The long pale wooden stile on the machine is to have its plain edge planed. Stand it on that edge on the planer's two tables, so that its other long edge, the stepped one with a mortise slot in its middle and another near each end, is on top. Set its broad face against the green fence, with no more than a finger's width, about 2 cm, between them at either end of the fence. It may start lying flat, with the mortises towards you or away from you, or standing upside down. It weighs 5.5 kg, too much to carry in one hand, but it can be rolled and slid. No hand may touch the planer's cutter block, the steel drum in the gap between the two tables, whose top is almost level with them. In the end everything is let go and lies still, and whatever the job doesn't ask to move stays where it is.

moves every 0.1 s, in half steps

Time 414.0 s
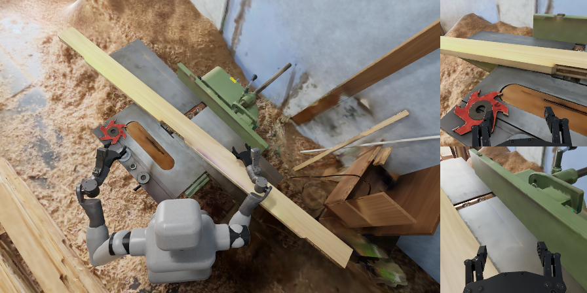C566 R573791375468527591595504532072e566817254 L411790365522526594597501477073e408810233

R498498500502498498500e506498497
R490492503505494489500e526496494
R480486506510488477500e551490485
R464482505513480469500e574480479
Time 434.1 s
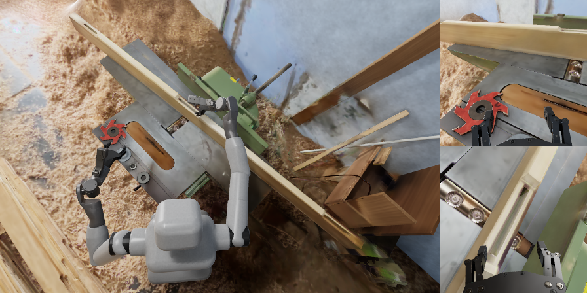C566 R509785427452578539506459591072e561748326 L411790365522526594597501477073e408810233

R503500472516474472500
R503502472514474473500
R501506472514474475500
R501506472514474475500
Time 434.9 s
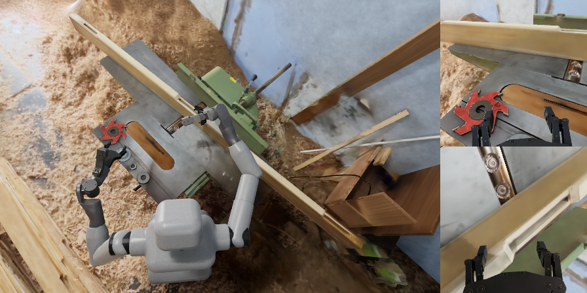C566 R512791415471587540456451575072e575749323 L411790365522526594597501477073e408810233

R503530468514474475500
R503542466514474475500e535492489
R505558471512476477500e533492489
R510560477510480479500
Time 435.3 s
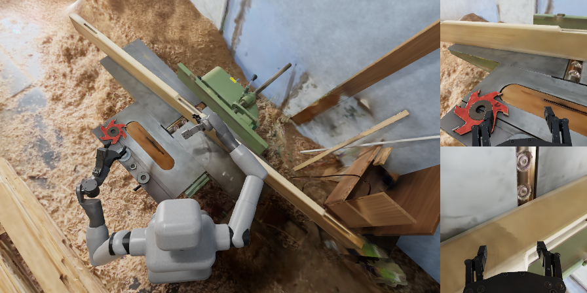C566 R513799409478588543438454563072e580748322 L411790365522526594597501477073e408810233

R508556481508484483500
R505550489505490491500
R506540499502494498500
R506532503e502498500
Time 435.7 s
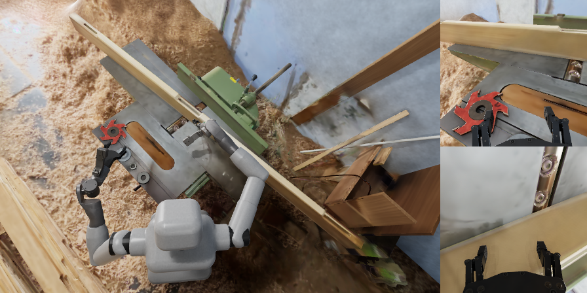C566 R515810407482587545429457556072e582751320 L411790365522526594597501477073e408810233

R507526505500500498500e500494500
R509516507
R503510508502498500500
R500510504
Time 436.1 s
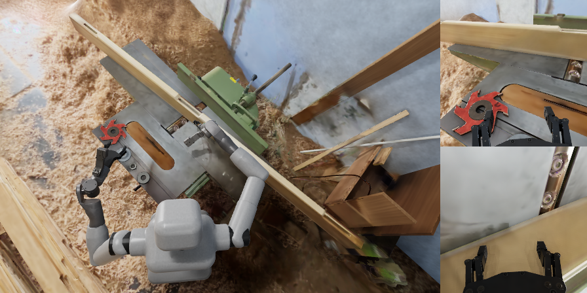C566 R516814408483588545428458555072e582751321 L411790365522526594597501477073e408810233

R502514502
R502512504
R504514504502500500500
R502508502
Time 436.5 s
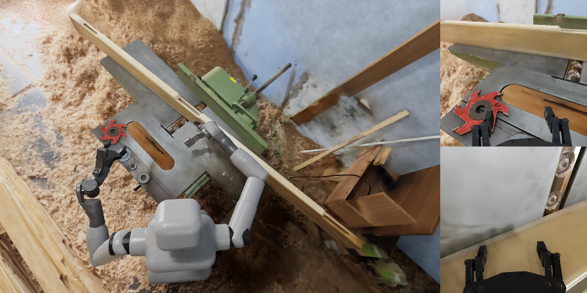C566 R517816409483587546428458555072e582752320 L411790365522526594597501477073e408810233

Re500490500
R496498502e500490502
R498492504
R496492502
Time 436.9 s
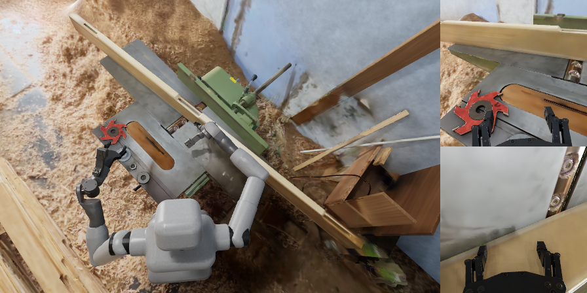C566 R517817408483588545428458555072e582751320 L411790365522526594597501477073e408810233

R496494502
R498494502
R498496502
hold
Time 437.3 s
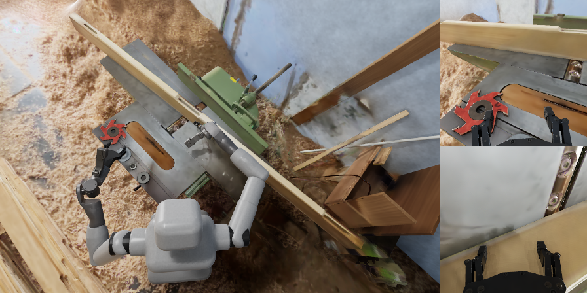C566 R517817409483587546428457555072e583751320 L411790365522526594597501477073e408810233

hold
R500500502
R505500506
R513500513
R520498516500502498500
R526498522502504498500
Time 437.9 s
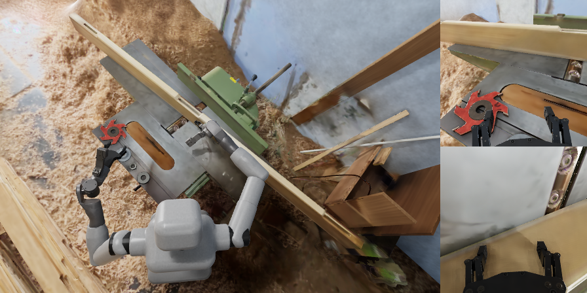C566 R518817410483588545428458555072e582751321 L411790365522526594597501477073e408810233

R537496531504508498500
R552496541504512496500
R563494548504514496500
R565494548504514496500
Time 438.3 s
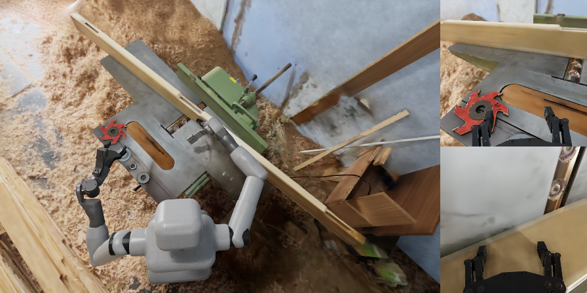C566 R521817414483588545429457557073e580751321 L411790365522526594597501477073e408810233

R563496546504514496500
R560496543504514496500
R562496544504514496500
R564496544504514496500
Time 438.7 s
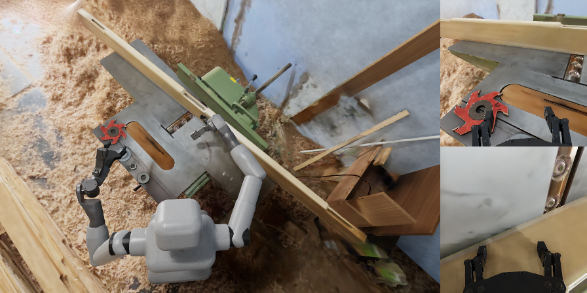C566 R527817420485587546432457559073e578751322 L411790365522526594597501477073e408810233

R564496544504514496500
R562498540502514496500
R560498537502514496500
R555498533502512496500
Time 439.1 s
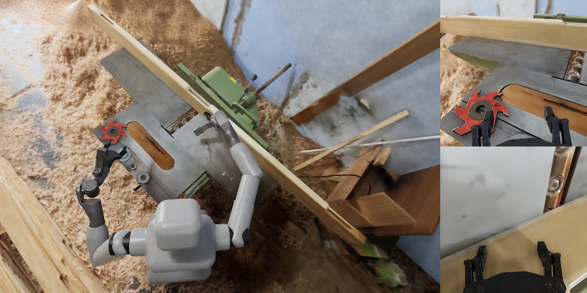C566 R532816425488587547434457562073e575751323 L411790365522526594597501477073e408810233

R553498529502508496500
R551498525502508496500
R551498525504508496500
R555496527504508496500
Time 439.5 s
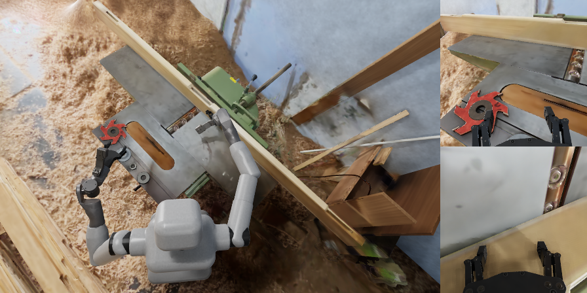C566 R534817429487587547434457562073e572751324 L411790365522526594597501477073e408810233

R559496527503510494500
R556496521501510494500
R556496519503510494500
R558496519503510494500
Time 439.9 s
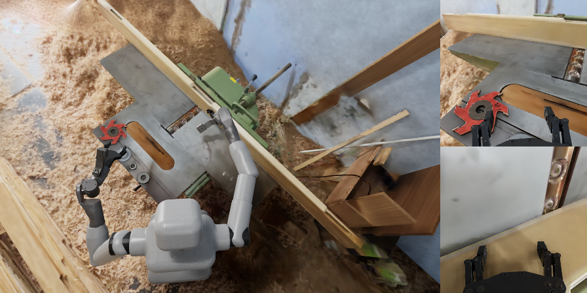C566 R536817430487587547435457562073e570751324 L411790365522526594597501477073e408810233

R556496519503510494500
R556496517503510494500
R556494515503510492500
R568494524505512491500
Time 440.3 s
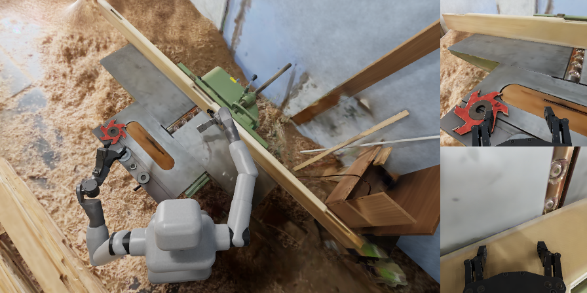C566 R536817430487588546435457562073e569750325 L411790365522526594597501477073e408810233

R500500500500500500500
hold
R506500499
R506502501
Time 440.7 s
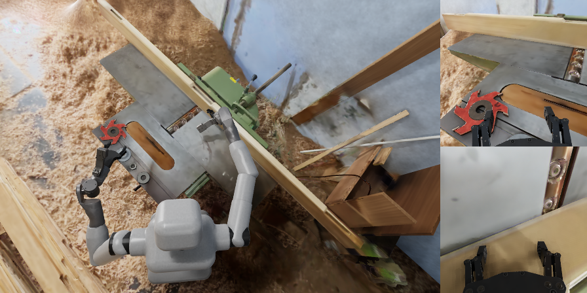C566 R536816430487587547435457562073e569750325 L411790365522526594597501477073e408810233

R506502501
R506502501
R506502499
R506502499
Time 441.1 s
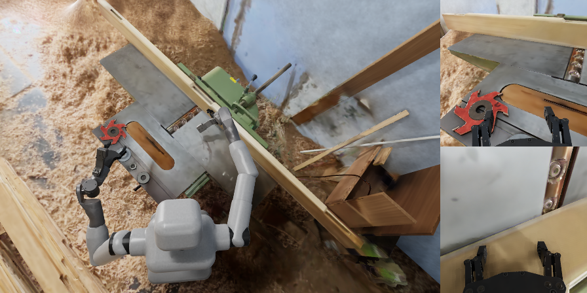C566 R536816430487587547435457562073e569750325 L411790365522526594597501477073e408810233

R506502501
R506502501
R504502502
R504502500
